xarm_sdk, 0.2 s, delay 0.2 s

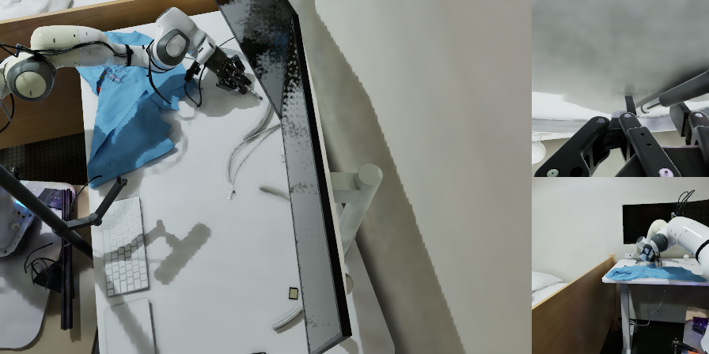R 772 433 14, 71 -24 -67, 32 95 -1, 38. Camera 897 -507 1156, -3 46 -89, 100 5 -1
arm.set_servo_cartesian([771.9, 432.9, 14.1, -179.3, 48.2, 161.9])
arm.set_gripper_position(370)

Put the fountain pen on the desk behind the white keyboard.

arm.set_servo_cartesian([762.3, 425.9, 14.5, -180.1, 47.9, 160.2])
arm.set_gripper_position(1)
